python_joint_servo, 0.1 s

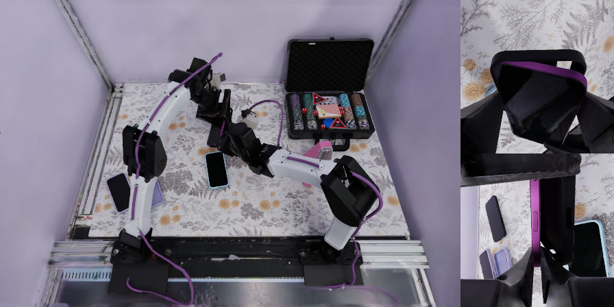R joints 47 99 63 7 14 58, 346 60 154, 75 47 -47, 4 -74 -67, 8. L joints -22 130 127 -63 24 -12, 437 54 155, 20 -52 -83, -32 -84 44, 75. Camera -171 6 965, 50 1 -87, 1 -100 -1
right.servo_j([0.826, 1.734, 1.102, 0.124, 0.248, 1.007])
right.gripper.move(0.008)
left.servo_j([-0.376, 2.275, 2.223, -1.105, 0.416, -0.201])
left.gripper.move(0.075)

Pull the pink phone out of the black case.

right.servo_j([0.834, 1.697, 1.092, 0.116, 0.266, 0.972])
right.gripper.move(0.000)
left.servo_j([-0.386, 2.292, 2.226, -1.100, 0.404, -0.201])
left.gripper.move(0.034)
